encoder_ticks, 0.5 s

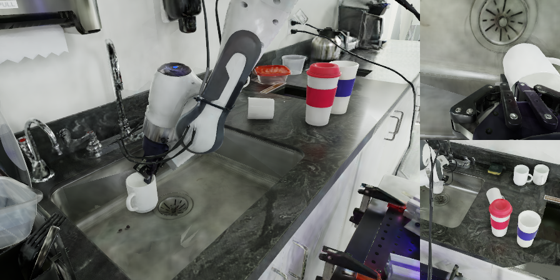R joints 10 45 5 -106 -23 172 25, 683 203 -75, 35 8 -93, -16 99 2, 9. Camera 113 582 384, 59 -66 -46, -76 -65 -4
2163,2562,2101,840,1784,4000,2334,9

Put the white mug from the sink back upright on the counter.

2154,2491,2109,775,1789,3992,2336,0
